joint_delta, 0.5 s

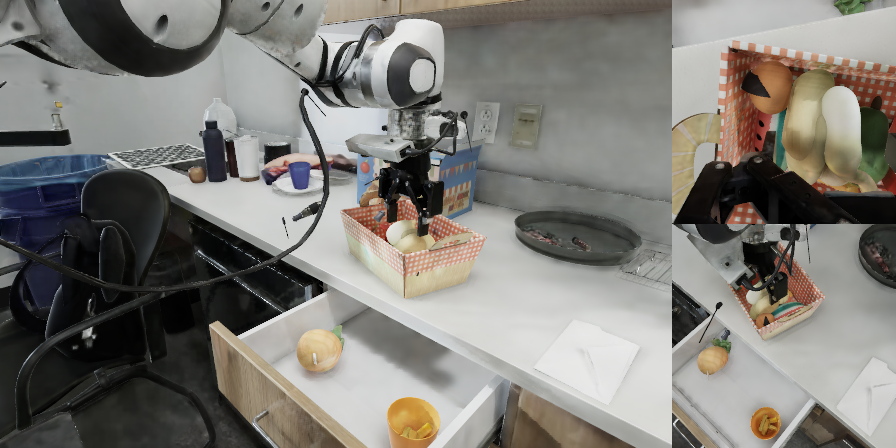R joints 4 45 3 -66 -3 111 18, 751 74 307, -2 0 -100, 19 98 0, 80. Camera 170 -347 589, 64 68 -36, 72 -69 -1

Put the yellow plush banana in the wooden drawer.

R498527500483500550498501
